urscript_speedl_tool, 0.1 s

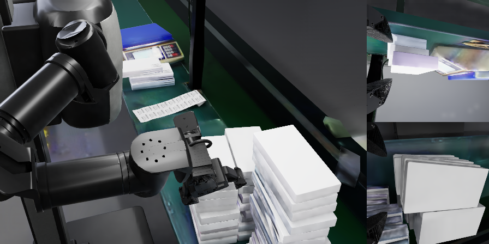R 79 700 709, 24 84 49, 93 -34 12, 92. L -314 838 1587, 73 19 65, 15 -98 13, 63. Camera 926, 0 57 82, 100 0 0

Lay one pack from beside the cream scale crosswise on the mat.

speedl(in_tool([0.000, 0.000, 0.000, 0.00, 0.00, 0.00]), a=5) # right
rq_move(1) # right
speedl(in_tool([-0.010, -0.021, 0.063, -0.25, 0.17, -0.08]), a=5) # left
rq_move(83) # left
